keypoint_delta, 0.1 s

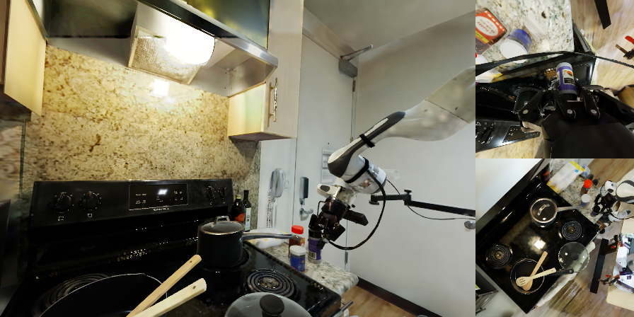R 289 274 673, -53 83 -18, 30 -1 -95, 44. Camera 373, 0 -1 100, 100 -5 0

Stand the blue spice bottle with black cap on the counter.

R520525520509497458487499536
